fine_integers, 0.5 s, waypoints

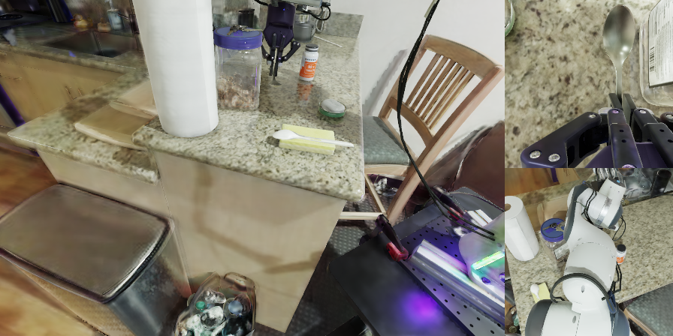R 615 222 62, -34 26 -90, 44 90 9, 7. Camera 25 613 313, 65 -38 -66, -46 -88 5
61548,22165,6210,-5856,-26604,-2571,694

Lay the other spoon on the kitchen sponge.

58323,18410,8208,-2245,-27857,-1701,0
